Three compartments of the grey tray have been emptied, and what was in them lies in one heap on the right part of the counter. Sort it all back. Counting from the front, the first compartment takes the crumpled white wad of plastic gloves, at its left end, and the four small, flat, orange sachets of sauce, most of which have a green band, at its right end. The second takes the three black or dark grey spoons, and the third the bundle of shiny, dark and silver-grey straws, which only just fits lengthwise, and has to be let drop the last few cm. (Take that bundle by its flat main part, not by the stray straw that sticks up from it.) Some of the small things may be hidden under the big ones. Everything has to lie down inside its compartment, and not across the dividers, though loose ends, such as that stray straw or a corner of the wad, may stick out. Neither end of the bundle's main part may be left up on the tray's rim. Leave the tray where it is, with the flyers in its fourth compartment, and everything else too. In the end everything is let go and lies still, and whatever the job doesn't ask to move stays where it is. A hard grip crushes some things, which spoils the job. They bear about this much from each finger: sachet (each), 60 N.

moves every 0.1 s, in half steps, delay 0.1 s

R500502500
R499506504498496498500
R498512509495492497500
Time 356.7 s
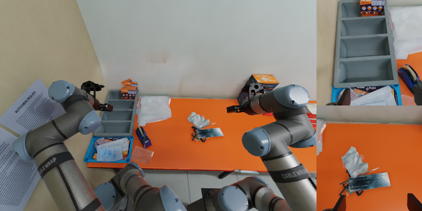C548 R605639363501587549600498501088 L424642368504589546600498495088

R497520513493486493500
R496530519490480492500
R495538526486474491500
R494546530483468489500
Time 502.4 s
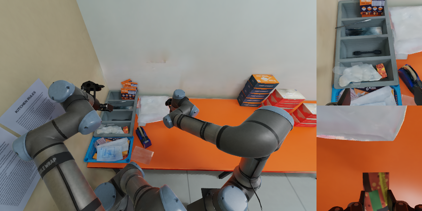C548 R524721402494600502594505535035 L424642368504589546600498495088

R295478513497516507490
R240474498495520507490
R300482492497516505490
R250480473495520507490
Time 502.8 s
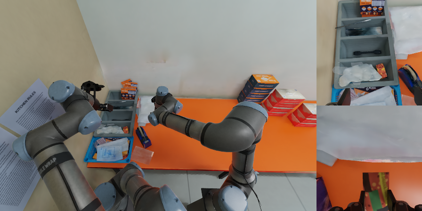C548 R496717405491600501596508527035 L424642368504589546600498495088

R219480453493522507490
R268484455495518507490
R257486439493518506490
R271488428493518506490
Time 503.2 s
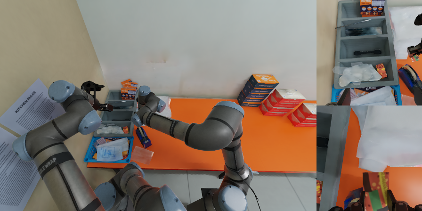C548 R463714401488599500598512518035 L424642368504589546600498495088

R288490423493516506490
R331494432495514503490
R386498450496510503490
R432502467
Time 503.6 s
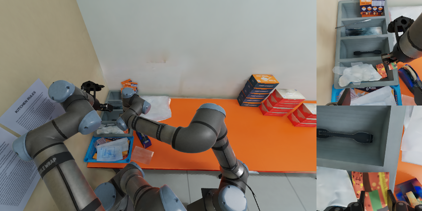C548 R442713394486599499598514512035 L424642368504589546600498495088

R463504481
R482504489
R491504494
R495504495
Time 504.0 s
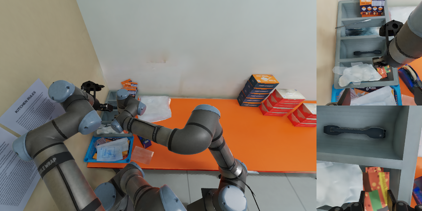C548 R435713391485599499598515510035 L424642368504589546600498495088

R499504496
hold
hold
hold
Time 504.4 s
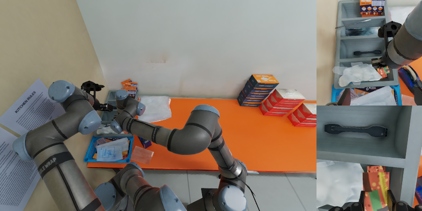C548 R435713391486599499598514510035 L424642368504589546600498495088

hold
hold
hold
R500496502
R500496502
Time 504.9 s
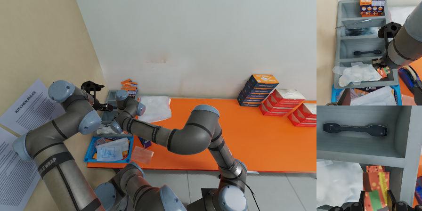C548 R435714390486599498598514510035 L424642368504589546600498495088

R500496502
R500506498502496498490
R497518495501492494490
R496532493502488489490
R496542489502486487490
R496542489502488489490
R496544489502488487490
